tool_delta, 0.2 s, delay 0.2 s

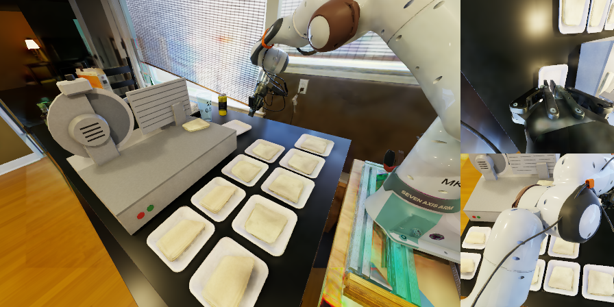R 105 387 893, -38 87 -32, -63 -50 -60, 12. Camera 473, -2 59 80, 100 4 0

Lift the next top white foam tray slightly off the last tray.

R473485524504503503499
